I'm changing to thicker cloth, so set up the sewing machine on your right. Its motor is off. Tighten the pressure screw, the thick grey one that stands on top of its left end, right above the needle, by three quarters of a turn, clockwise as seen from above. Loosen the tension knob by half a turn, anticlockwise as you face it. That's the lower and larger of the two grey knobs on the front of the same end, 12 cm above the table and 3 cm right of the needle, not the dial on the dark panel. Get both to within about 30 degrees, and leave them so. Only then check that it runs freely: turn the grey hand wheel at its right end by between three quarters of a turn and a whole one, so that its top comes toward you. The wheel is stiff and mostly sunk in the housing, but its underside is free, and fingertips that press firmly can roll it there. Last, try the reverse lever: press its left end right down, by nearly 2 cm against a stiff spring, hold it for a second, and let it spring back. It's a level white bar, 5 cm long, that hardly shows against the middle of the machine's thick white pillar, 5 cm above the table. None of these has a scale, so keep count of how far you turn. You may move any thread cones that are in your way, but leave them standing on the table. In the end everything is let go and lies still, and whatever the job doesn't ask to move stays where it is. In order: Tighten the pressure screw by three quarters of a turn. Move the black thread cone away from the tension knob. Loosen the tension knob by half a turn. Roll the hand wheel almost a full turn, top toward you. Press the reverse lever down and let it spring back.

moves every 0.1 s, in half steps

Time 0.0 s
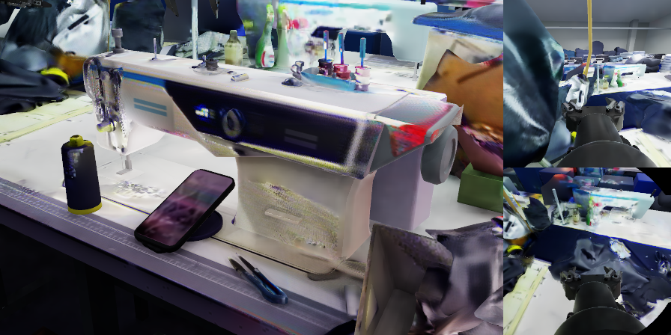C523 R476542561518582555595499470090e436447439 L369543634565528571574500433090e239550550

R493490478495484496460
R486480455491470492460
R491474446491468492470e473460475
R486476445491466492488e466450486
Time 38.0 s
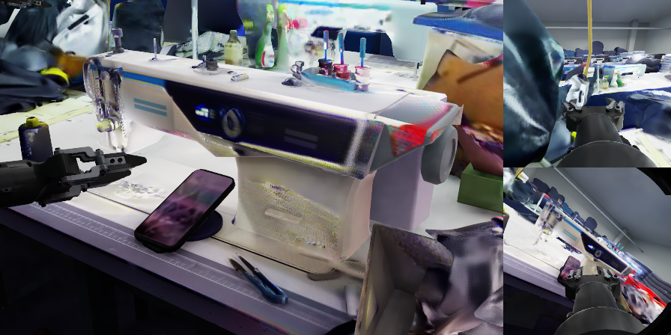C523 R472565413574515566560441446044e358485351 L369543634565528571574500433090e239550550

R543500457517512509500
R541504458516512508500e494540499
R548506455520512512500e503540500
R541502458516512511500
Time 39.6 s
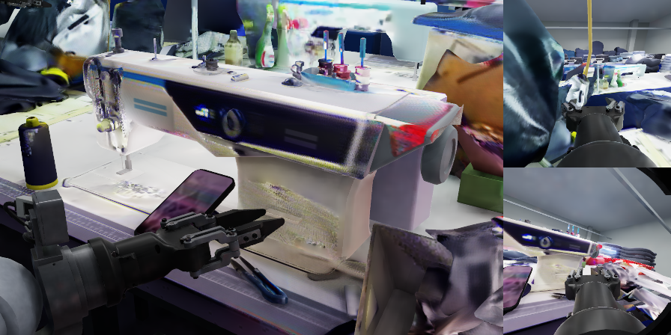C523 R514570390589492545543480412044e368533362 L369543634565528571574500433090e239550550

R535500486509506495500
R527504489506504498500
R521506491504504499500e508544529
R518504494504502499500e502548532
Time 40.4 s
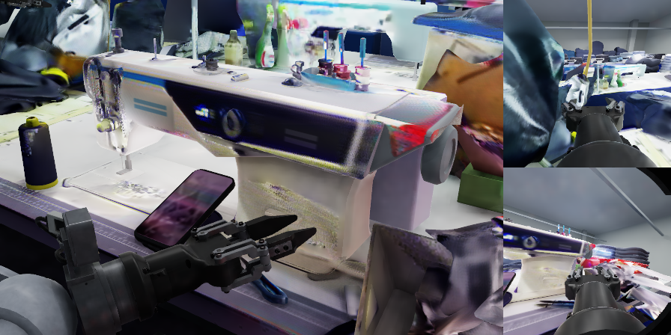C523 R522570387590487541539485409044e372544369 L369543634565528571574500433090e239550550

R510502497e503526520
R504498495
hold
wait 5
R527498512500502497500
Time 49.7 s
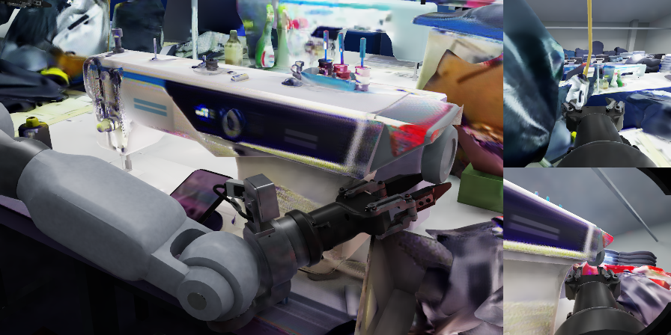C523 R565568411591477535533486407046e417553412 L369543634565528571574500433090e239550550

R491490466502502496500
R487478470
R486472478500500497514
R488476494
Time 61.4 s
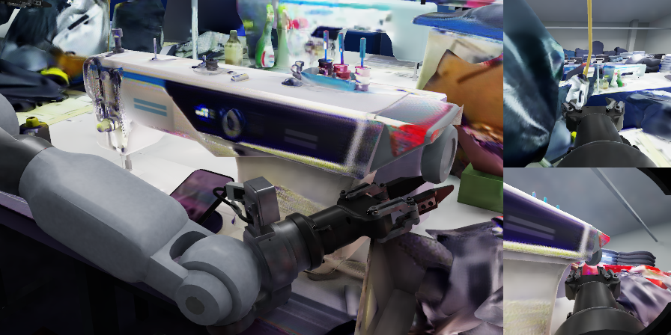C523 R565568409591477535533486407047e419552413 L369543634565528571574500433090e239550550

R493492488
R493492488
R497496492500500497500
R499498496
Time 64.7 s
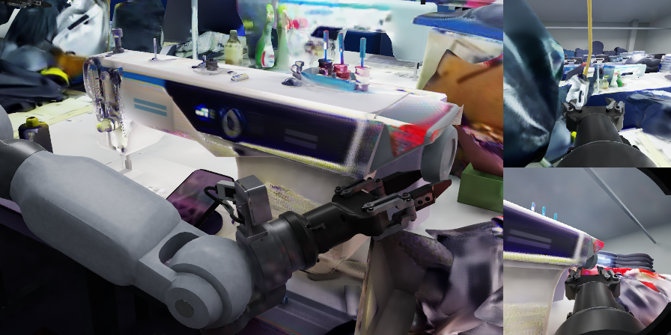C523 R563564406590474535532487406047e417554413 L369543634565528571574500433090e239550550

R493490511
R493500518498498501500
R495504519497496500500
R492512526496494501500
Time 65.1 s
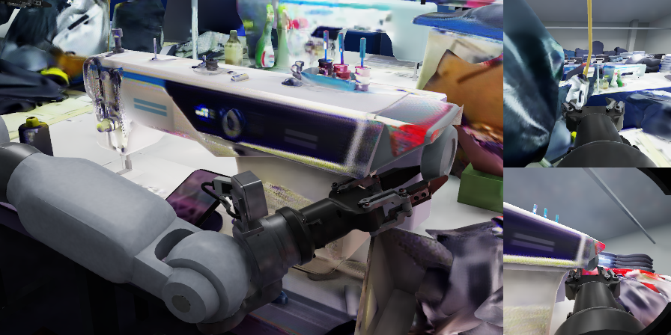C523 R562563407590474534532487406047e415556414 L369543634565528571574500433090e239550550

R491520535497490502500
R493522541495490504500
R496526544495490504500
R500520546494492502500
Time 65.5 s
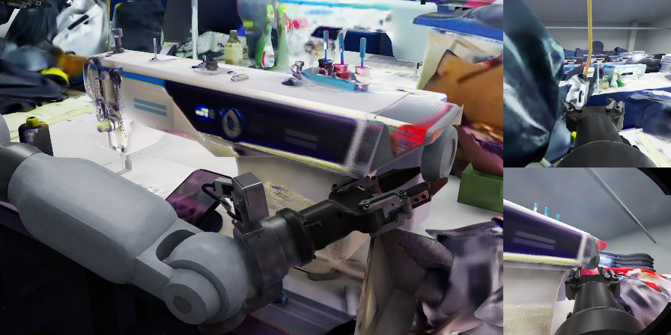C523 R562565408590475535533487406049e415556414 L369543634565528571574500433090e239550550

R504514545493492501500
R506500541494492499500
R508488537495492496500
R512478531496494495500
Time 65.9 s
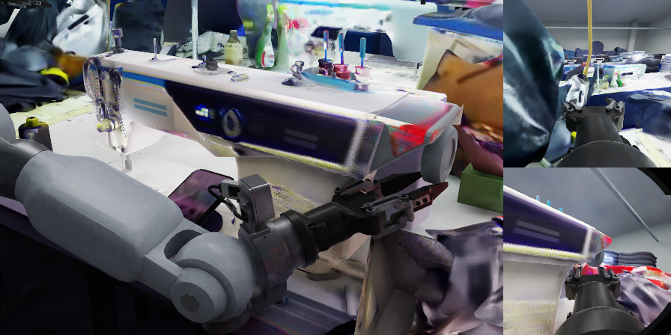C523 R564568411590477536534486407049e417554414 L369543634565528571574500433090e239550550

R514468525498496494500
R511486501500502497500
R512508476503506500500e516486498
R503500468
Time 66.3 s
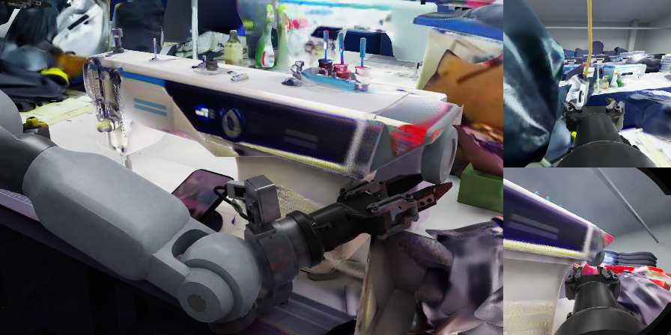C523 R565568410591477536533486407046e419553414 L369543634565528571574500433090e239550550

R489492466504502499500
R483478475502500496500
R485472481501500494500
R490476497
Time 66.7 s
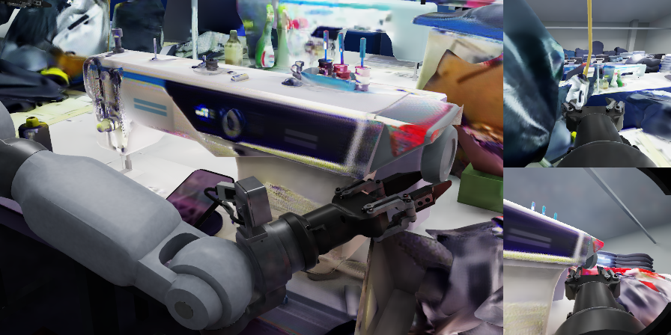C523 R563564406590474535532487406046e417554413 L369543634565528571574500433090e239550550

R491490512
R493500518498498501500
R495504519497496500500
R494510525496494501500
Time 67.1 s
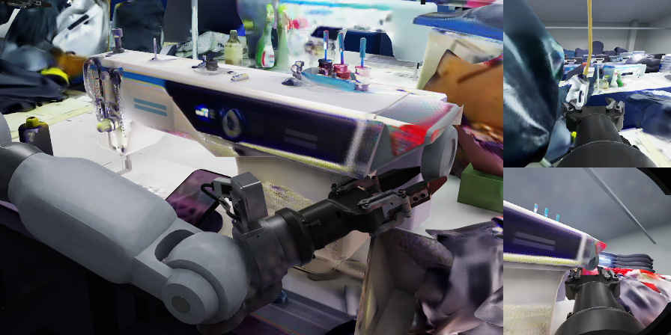C523 R562564407590474535532487406047e415556414 L369543634565528571574500433090e239550550

R493518533497492502500
R495522536495490504500
R497524542495490504500
R502518542496492501500
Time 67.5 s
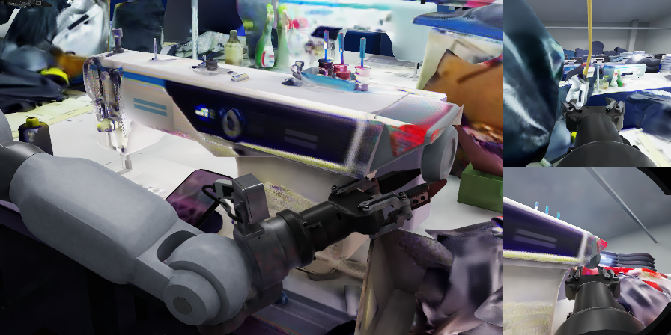C523 R562565408590475535533487407048e416556414 L369543634565528571574500433090e239550550

R503508540494492499500
R507498538494494499500
R509488534496494498500
R510478530496496495500
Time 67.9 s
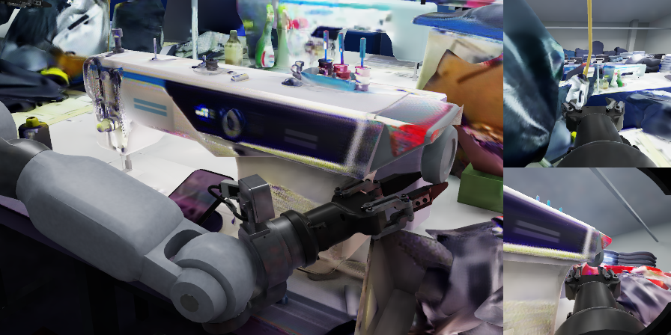C523 R564567411590477536533486407049e417555415 L369543634565528571574500433090e239550550

R514470525495496494500
R510482510499498496500
R509490485502504499500
R506496478
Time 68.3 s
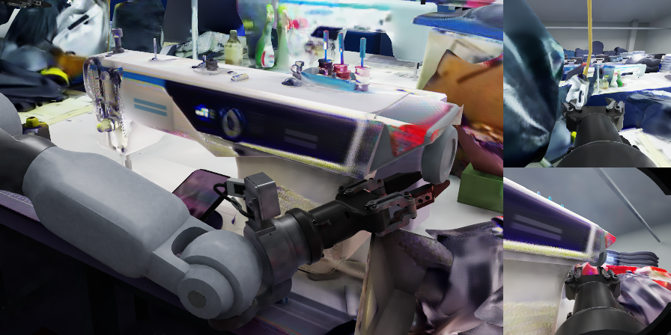C523 R565568412590477536534485407046e419553415 L369543634565528571574500433090e239550550

R502504480503504500500
R502508486
R498504491
R496494488
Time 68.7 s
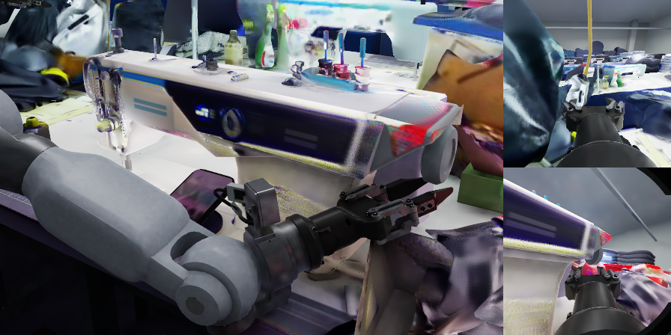C523 R565568410591477535532487406046e419552414 L369543634565528571574500433090e239550550

R495490486
R493494488
R493492488500500497500
R497494492
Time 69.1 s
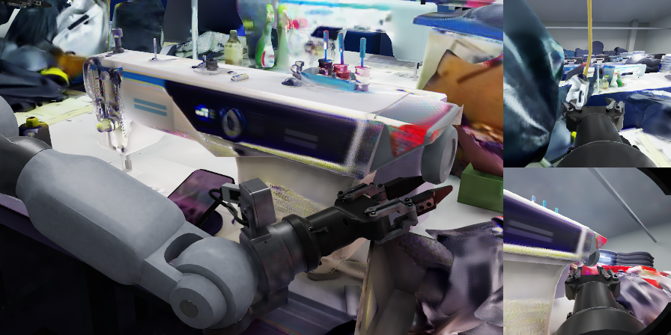C523 R564567407591476535532487406046e419553414 L369543634565528571574500433090e239550550

hold
hold
hold
hold
hold
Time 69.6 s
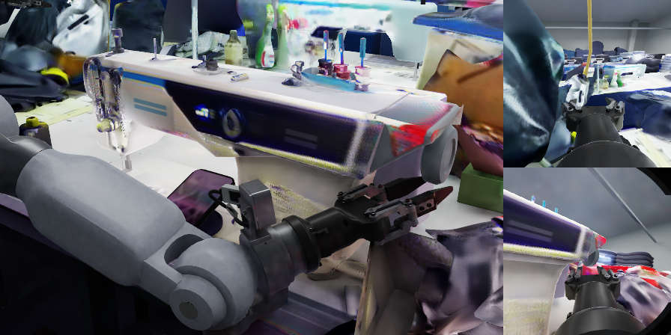C523 R564567407591476535532486406046e418553413 L369543634565528571574500433090e239550550

hold
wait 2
R471506489
R446514479
R436522476
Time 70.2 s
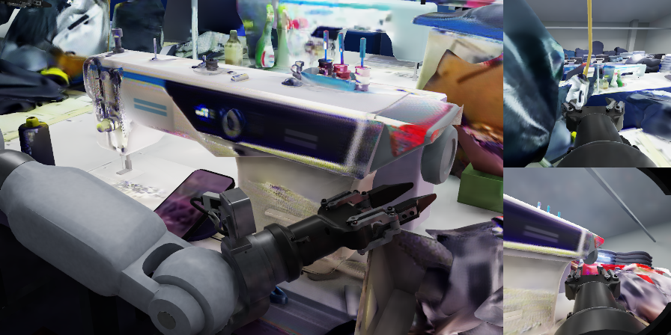C523 R557569405591476535532487406046e412559413 L369543634565528571574500433090e239550550

R438510475496496505490
R435506475495494509490
R439502474493496508460
R437504478493492513462
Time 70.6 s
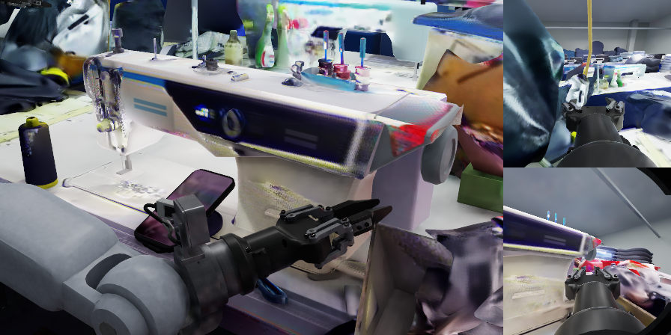C523 R544572400591484539537487408017e399566411 L369543634565528571574500433090e239550550

R433502479489488519474
R440498478489490516493
R440502491489488519500
R433510501487486525500
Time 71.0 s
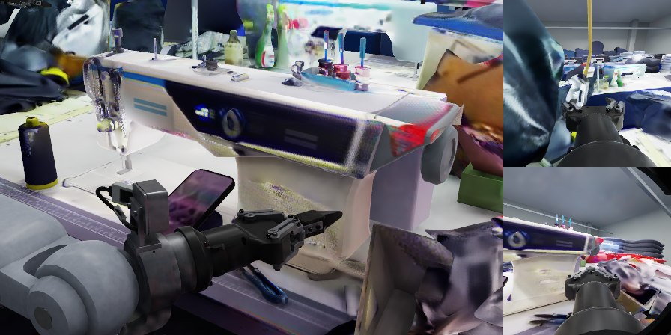C523 R532573398588500548547488413000e388568404 L369543634565528571574500433090e239550550

R435510510485484527500
R442510523485484527500
R445514533486484528500
R445514540486482528500
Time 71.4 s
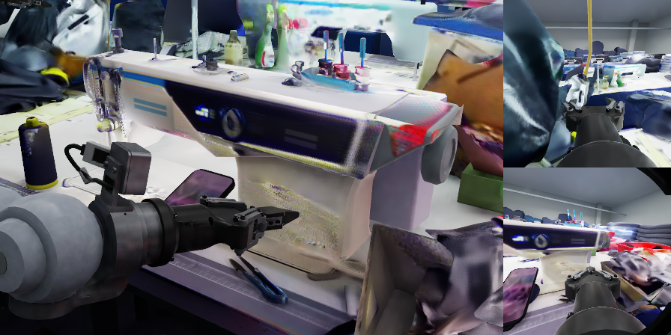C523 R520576402579522557559492420000e380567397 L369543634565528571574500433090e239550550

R451512548487484525500
R460508549488486520500
R466506547489488516500
R473508536493492513500e484484469
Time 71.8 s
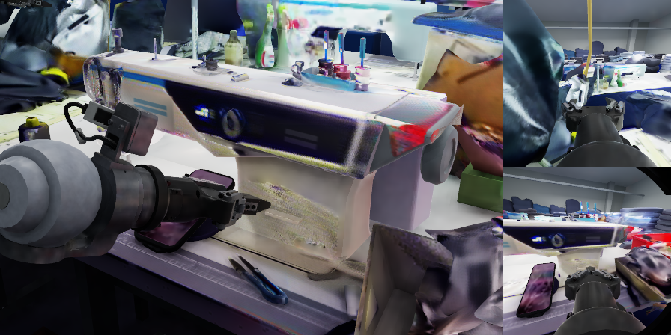C523 R512577411570537561567496426000e376564392 L369543634565528571574500433090e239550550

R479506532494494512500e487484470
R483508523493494511500
R488502520495494506500
R488504517496496505500
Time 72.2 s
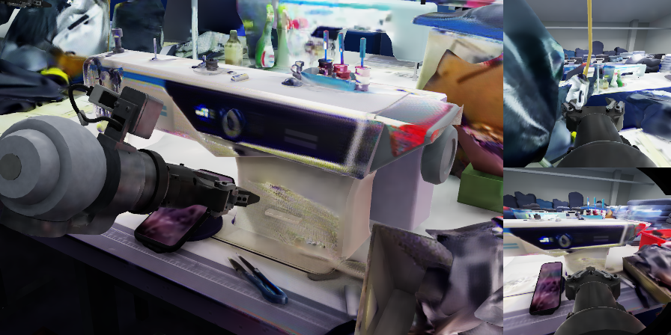C523 R509578416565543563570498429000e375562388 L369543634565528571574500433090e239550550

R491506515496498505500
R490506513496498505500e494488482
R490504513496496505500e493484478
R490504513496496505500
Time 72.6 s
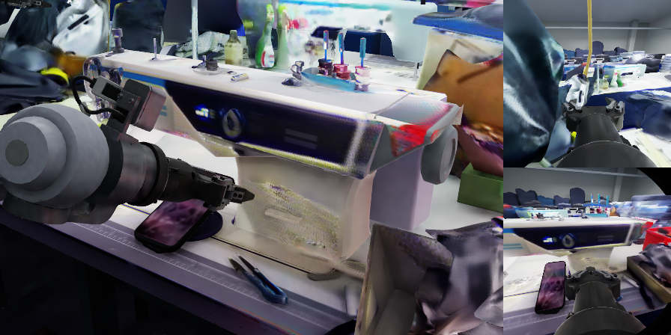C523 R507578419562546563571499430000e374560385 L369543634565528571574500433090e239550550

R495504509
R495504504
hold
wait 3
R519516518
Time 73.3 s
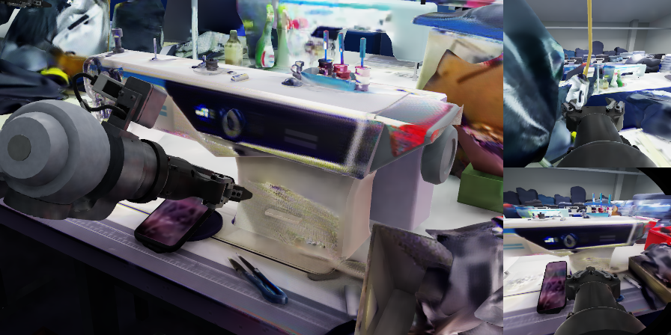C523 R507579420562547563572500430000e375560385 L369543634565528571574500433090e239550550

R538528536
R530518530
R519516515
R519520511
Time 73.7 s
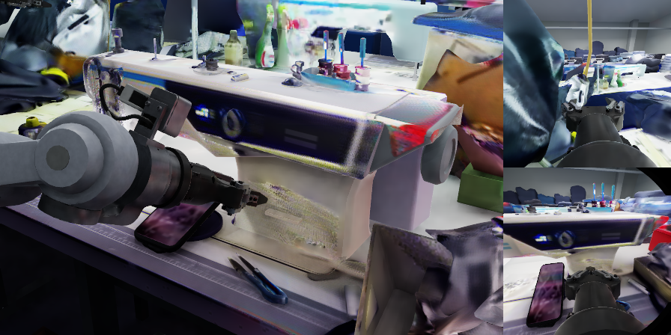C523 R512583425561547563572500431000e379561388 L369543634565528571574500433090e239550550

R515520513
R513518510
R508518504
R502518499
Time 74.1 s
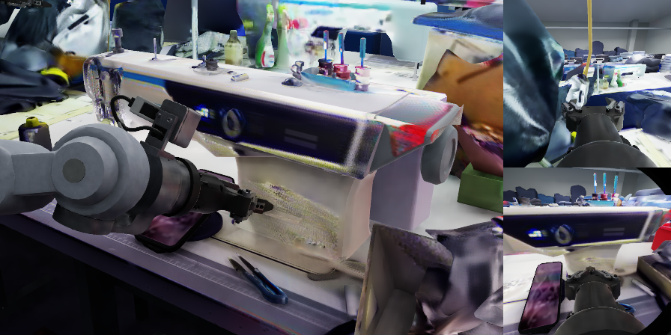C523 R514586427561547564572499431000e380562389 L369543634565528571574500433090e239550550

R499518496500502503500
R498522494
R498530494
R497534492e495498494
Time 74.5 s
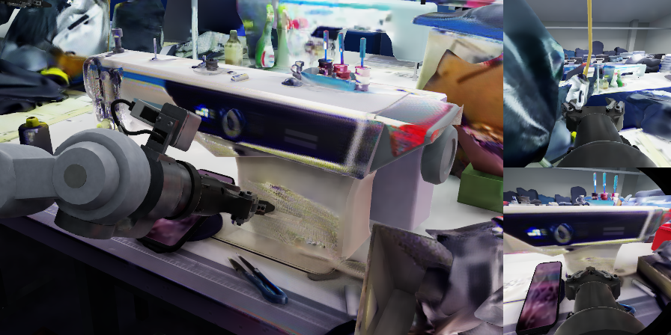C523 R515587427562546564572500431000e380562390 L369543634565528571574500433090e239550550

R494534492496502505500e495496494
R493536491495502506500
R493536491496502505500
R493536491498502507500
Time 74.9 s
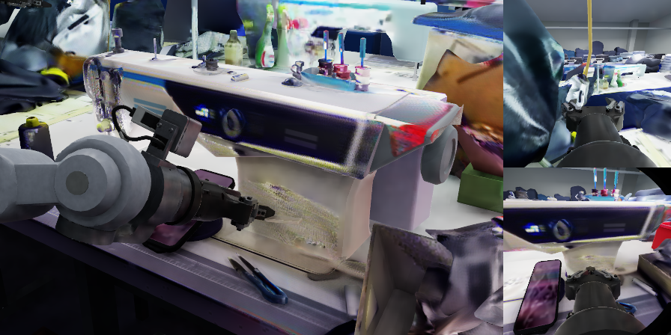C523 R515589427562546564572499431000e380562389 L369543634565528571574500433090e239550550

R493536491498502507500
R493536491496502505500
R494532492496502505500
R494528492496502505500
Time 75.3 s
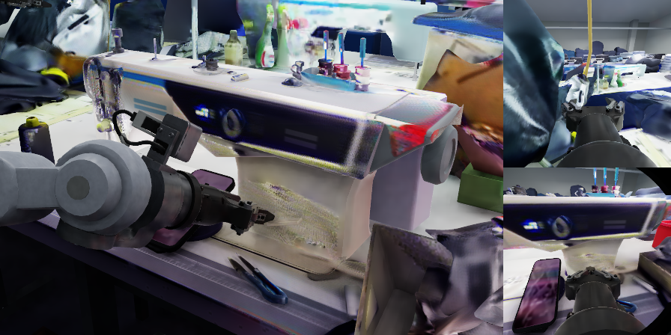C523 R514590427562547563572499431000e380562389 L369543634565528571574500433090e239550550

R494528492498502507500
R494528492498502507500
R494528492498502504500
R494528492
R493528491498502507500
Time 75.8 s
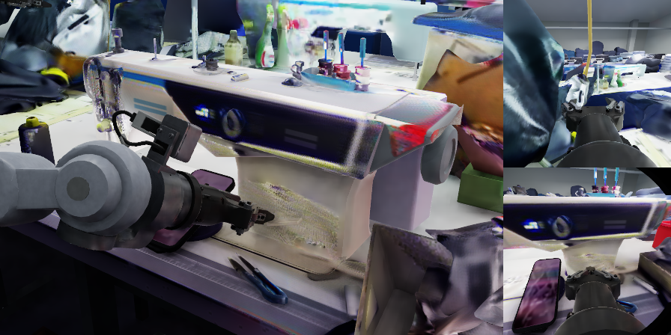C523 R514590427562546564572499431000e380562389 L369543634565528571574500433090e239550550

R494528489498502507500
R494528489496502505500
R494528489496504505500
R494528489496504505500
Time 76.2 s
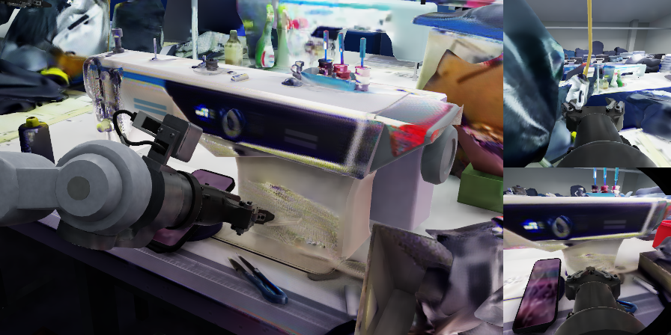C523 R514590427561547564572500431000e380562389 L369543634565528571574500433090e239550550

R494528489496502505500
R494528489496502505500
R494528489496502505500
R494530489496502505500
R493532488498504507500
R493532488498504507500
R493532488498504507500
R493532488496502505500
R493532488496502505500
R493532488498504507500
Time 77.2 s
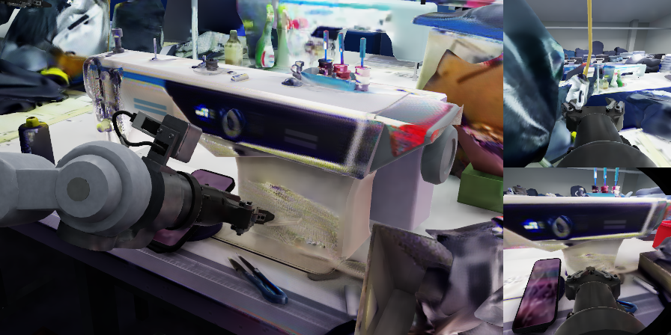C523 R514590427561546564572500431000e380562389 L369543634565528571574500433090e239550550

R493532488498504507500
R493532488498504507500
R493532488496504505500
R493532488496504505500
R493532488496502508500
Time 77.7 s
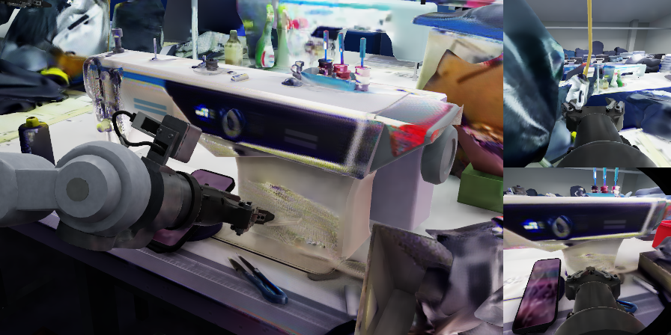C523 R514590427562546564572500431000e380562389 L369543634565528571574500433090e239550550

R493532488496502508500
R493532488496502505500
R493532488496504505500
R493532488496504505500
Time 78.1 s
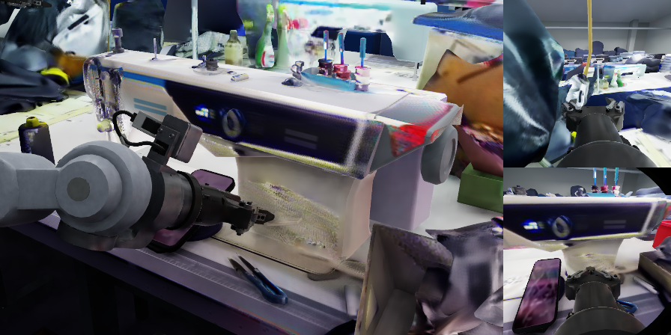C523 R514590427562546564572500431000e380562389 L369543634565528571574500433090e239550550

R493532488496504505500
R493532488498502507500
R493532488496502508500
R493532488496504508500
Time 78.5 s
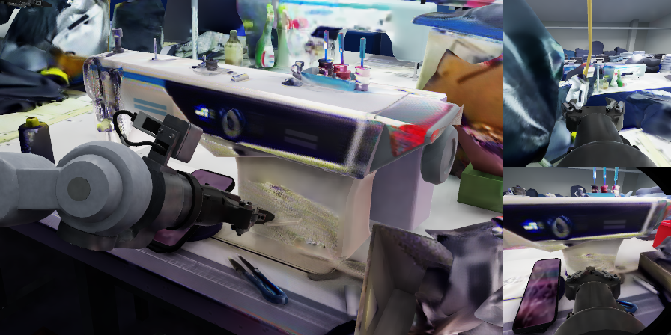C523 R514590427561547564572500431000e380562389 L369543634565528571574500433090e239550550

R493532488496504505500
R494524492
R496516495497502502500
R496502495
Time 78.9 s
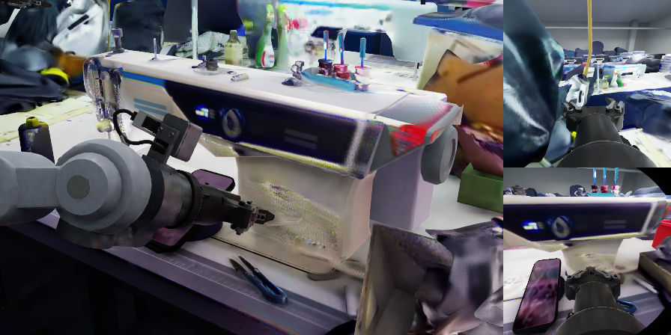C523 R514590427562547563572500430000e380562389 L369543634565528571574500433090e239550550

R498490497498500501500
R495474494
R494462489
R478456472498500501540
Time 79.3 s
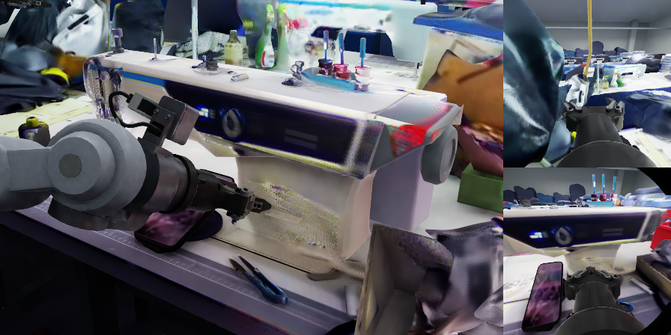C523 R513584426561548563572500430004e379561387 L369543634565528571574500433090e239550550

R468440462500498497540
R457440447500500497540
R449442444499502498527
R470464465499502498514
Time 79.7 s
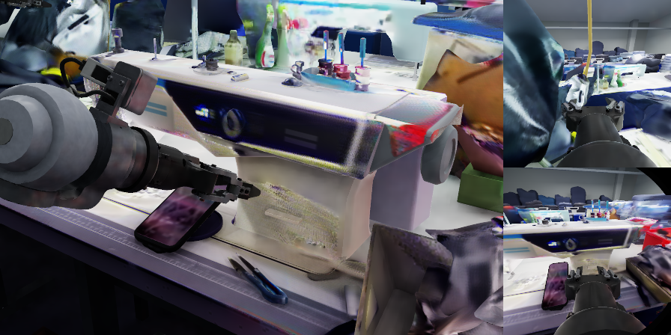C523 R504573416561547563572500430050e373558382 L369543634565528571574500433090e239550550

R493486488499500498506e489486483
Re497490487
hold
hold
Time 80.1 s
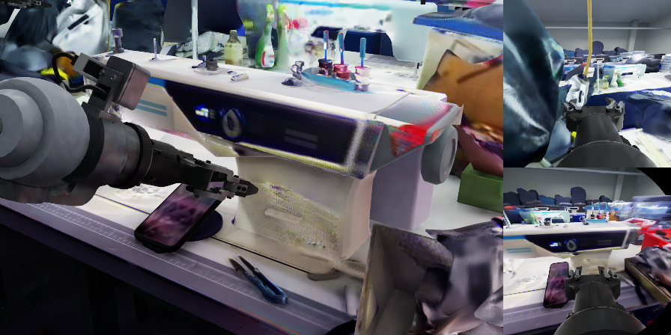C523 R503572416561547563572500431053e371556380 L369543634565528571574500433090e239550550

hold
hold
hold
hold
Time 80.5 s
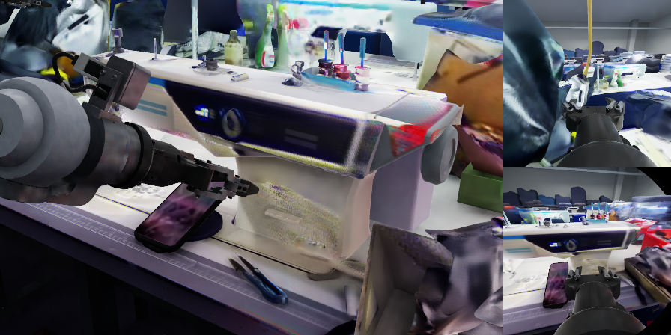C523 R504572416561547563572499431053e371556380 L369543634565528571574500433090e239550550

hold
hold
hold
hold
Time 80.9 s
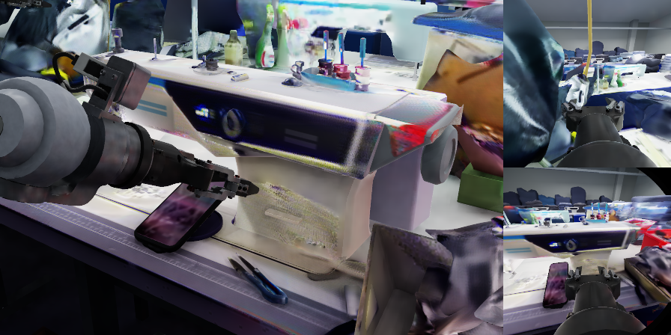C523 R504572416561547563572499431053e372556380 L369543634565528571574500433090e239550550

hold
hold
hold
hold
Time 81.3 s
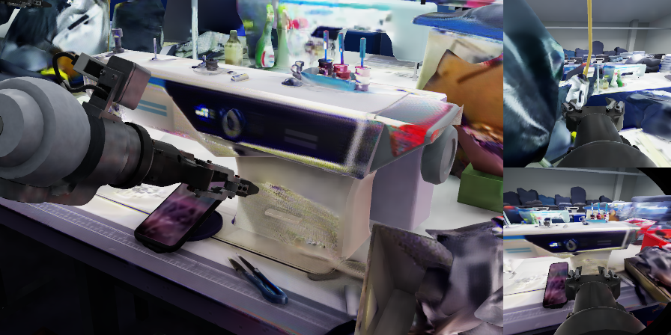C523 R504572416561547563572499431053e372556380 L369543634565528571574500433090e239550550

done
